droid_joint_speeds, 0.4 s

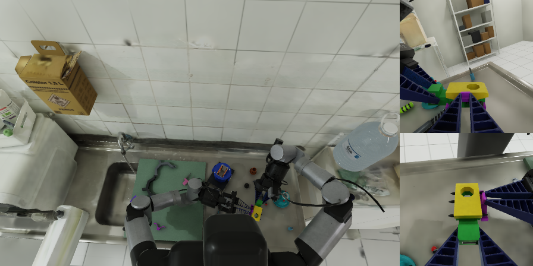R joints -93 -71 97 -82 -139 92 127, 261 -222 100, -64 33 -70, 31 94 16, 26. L joints -57 35 -74 -88 165 42 -139, 224 -173 104, -35 -94 1, -91 33 -25, 13. Camera 58 50 1170, 48 0 -88, -2 -100 -1

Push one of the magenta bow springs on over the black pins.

[0.00, 0.00, 0.00, 0.00, 0.00, 0.00, 0.00, 1.00, -0.01, 0.02, -0.01, -0.03, -0.01, -0.02, -0.01, 0.73]
